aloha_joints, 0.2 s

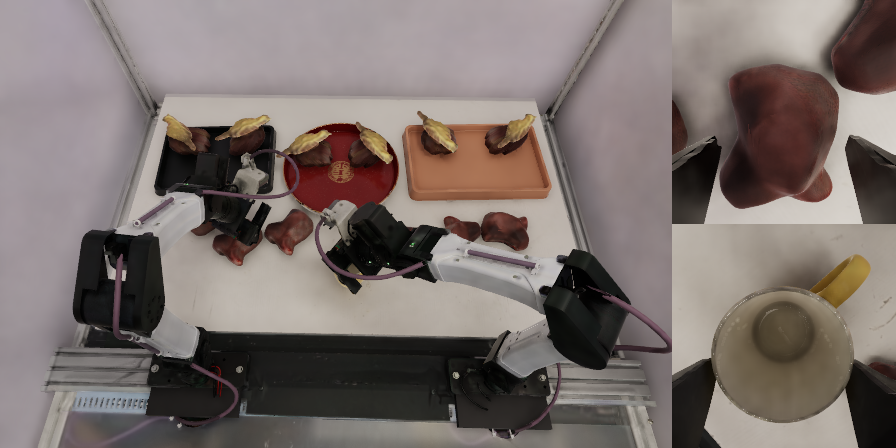R joints 55 84 53 -19 1 0, 211 -10 98, 38 51 -77, 81 -59 1, 87. L joints -7 88 50 -25 11 22, 313 253 53, 39 -24 -89, -52 -86 1, 85. Camera -179 12 939, 50 2 -87, 3 -100 -1
[-0.116, 1.529, 0.874, -0.432, 0.189, 0.384, 0.99, 0.962, 1.474, 0.926, -0.333, 0.018, 0.005, 1.00]

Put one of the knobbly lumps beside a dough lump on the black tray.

[-0.115, 1.583, 0.780, -0.263, 0.189, 0.383, 1.00, 0.948, 1.549, 0.914, -0.201, 0.005, -0.002, 1.00]
